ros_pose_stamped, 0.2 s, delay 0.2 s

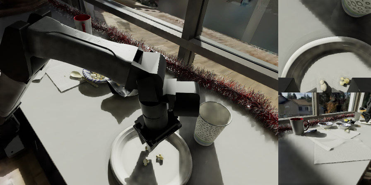R 270 -364 25, 24 -2 -97, -14 -99 -1, 29. Camera 58 -543 476, 51 53 -67, 74 -67 3
pose: {position: {x: 0.2700, y: -0.3639, z: 0.0255}, orientation: {x: 0.990, y: -0.070, z: 0.122, w: 0.003}}
gripper: {position: 0.0293}

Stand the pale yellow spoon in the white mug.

pose: {position: {x: 0.2758, y: -0.3559, z: 0.0744}, orientation: {x: 0.990, y: -0.038, z: 0.132, w: 0.023}}
gripper: {position: 0.0295}
